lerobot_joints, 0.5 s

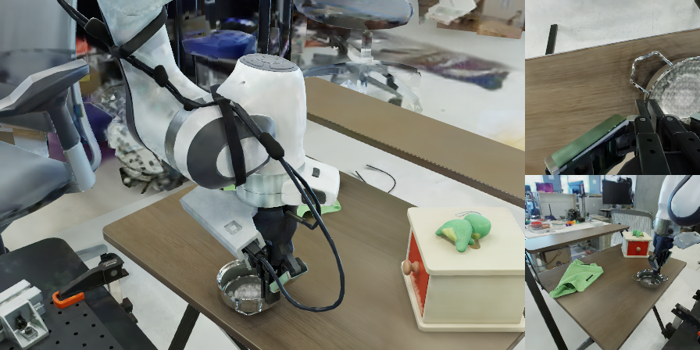R joints 0 32 -1 -132 -3 164 1, 513 -6 35, 0 -1 -100, -2 100 -1, 8. Camera 97 -582 649, 49 71 -51, 82 -57 0
{"j1.pos": 0.4, "j2.pos": 31.5, "j3.pos": -1.4, "j4.pos": -131.6, "j5.pos": -2.6, "j6.pos": 164.1, "j7.pos": 1.2, "grip.pos": 9}

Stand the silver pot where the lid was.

{"j1.pos": -0.4, "j2.pos": 33.4, "j3.pos": -0.6, "j4.pos": -130.3, "j5.pos": -2.1, "j6.pos": 164.7, "j7.pos": 0.4, "grip.pos": 4}
